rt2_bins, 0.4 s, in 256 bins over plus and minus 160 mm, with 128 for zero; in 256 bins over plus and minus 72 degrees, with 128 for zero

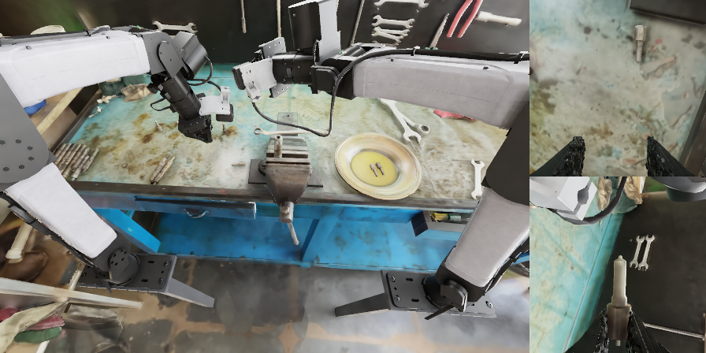R 404 78 280, 54 77 -34, 27 22 94, 13. L 333 198 139, 14 -18 -97, -98 -19 -10, 41. Camera -87 2 563, 56 6 -83, 7 -100 -3

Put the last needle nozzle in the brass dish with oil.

0 131 64 133 129 177 82 255 123 94 80 137 128 108 142
